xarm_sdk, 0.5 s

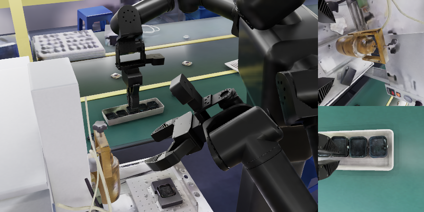R 415 -305 52, 0 0 -100, -37 93 0, 12. L 363 219 231, 80 -15 -58, -17 -99 1, 94. Camera 353 897 765, -3 -86 -51, -100 3 0
right.set_servo_cartesian([414.5, -305.2, 51.8, 179.8, 0.0, -158.2])
right.set_gripper_position(112)
left.set_servo_cartesian([362.9, 219.0, 231.0, 178.6, -54.8, -8.7])
left.set_gripper_position(850)

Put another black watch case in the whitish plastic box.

right.set_servo_cartesian([484.8, -213.9, 64.4, 179.8, 0.4, -137.0])
right.set_gripper_position(232)
